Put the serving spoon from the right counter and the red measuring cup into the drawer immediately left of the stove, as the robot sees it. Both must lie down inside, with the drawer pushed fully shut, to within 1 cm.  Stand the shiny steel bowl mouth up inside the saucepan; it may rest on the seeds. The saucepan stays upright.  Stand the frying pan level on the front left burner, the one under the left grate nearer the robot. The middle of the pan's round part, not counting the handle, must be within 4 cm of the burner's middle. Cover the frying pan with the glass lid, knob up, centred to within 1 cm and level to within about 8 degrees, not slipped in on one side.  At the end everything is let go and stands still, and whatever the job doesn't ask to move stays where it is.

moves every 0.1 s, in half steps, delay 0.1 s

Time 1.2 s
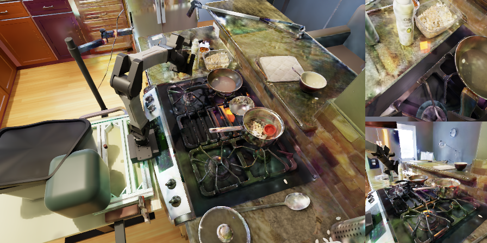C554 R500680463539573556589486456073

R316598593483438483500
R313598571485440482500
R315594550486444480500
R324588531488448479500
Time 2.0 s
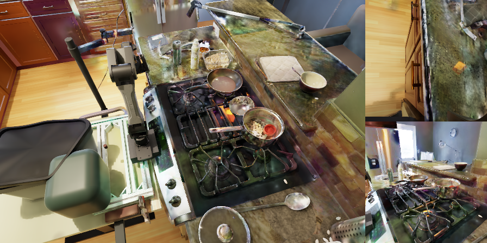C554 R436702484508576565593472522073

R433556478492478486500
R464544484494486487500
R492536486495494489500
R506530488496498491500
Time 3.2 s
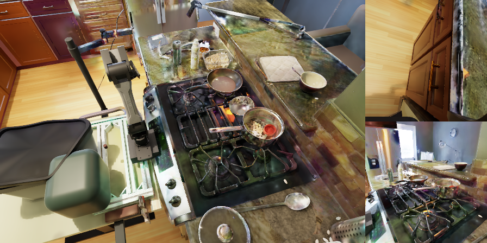C554 R425711482505578563587466535073

hold
hold
hold
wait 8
R498496501
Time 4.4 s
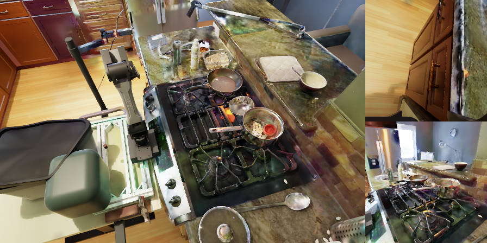C554 R425711481505578563587466536073

R498496501
R500496503
R500496503
R500496503
R499512513500504497490
R500530524499508491490
R502554540495512486471
R507580544492516481481
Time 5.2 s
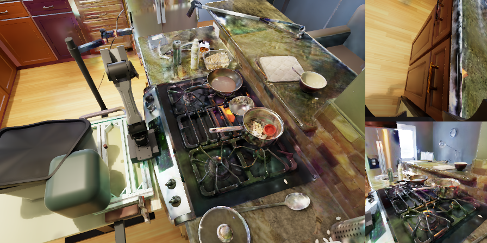C554 R424712484507577563587464534056

R512592541489520478485
R515568524491516484507
R517562525491516484488
R520560532494518485486
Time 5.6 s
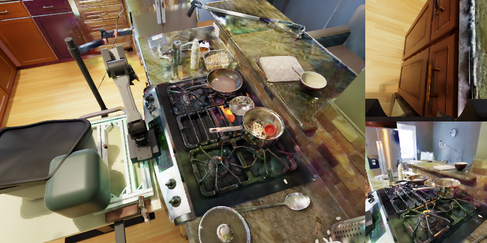C554 R425723491518579559585457531035

R521570547494520485500
R532584541491520484505
R543588533487518485500
R543570519489516488500
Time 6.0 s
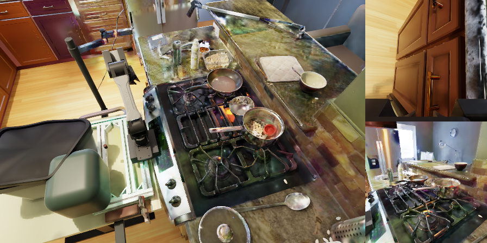C554 R425732500527578556583452527028

R544560518490514490500
R540552516493510493500
R530546515495508493500
R529548509495506496500
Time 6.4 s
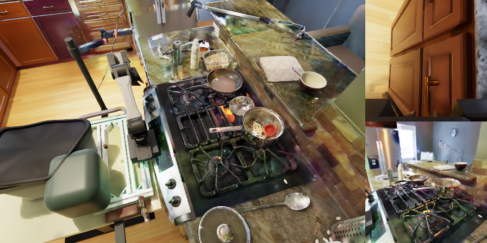C554 R429739505533578553583449523028

R528548505494504495500
R525544504492504496500
R525542504493502497500
R523538501495502496500
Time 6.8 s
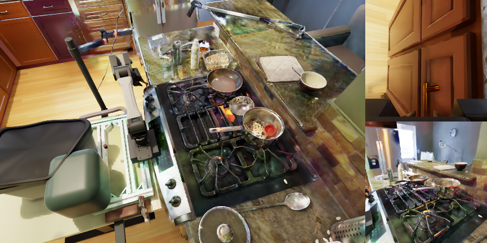C554 R432743508534578552583449522028

R523538498495502496500
R520540501495502496500
R517536500
R517532500
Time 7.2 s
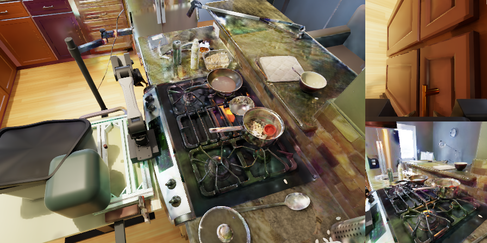C554 R433745509535578551583448522028

R519532499
R518530497
R517530493
R515528490494500499500
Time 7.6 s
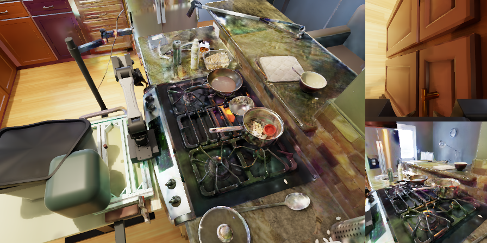C554 R434746511535578552583448522028

R515528490
R515528490
R512528489
R510528490
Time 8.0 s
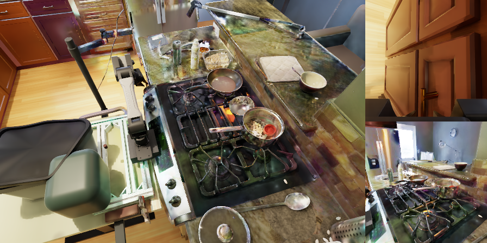C554 R434746511536578551582448522028

R506524491
R501514494
R498504497
R496498501
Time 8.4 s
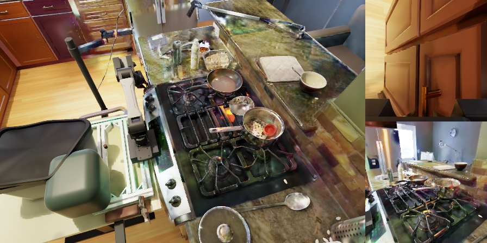C554 R436749509536579549582448523028

R497498502
R497496502
R497496502
R498496501
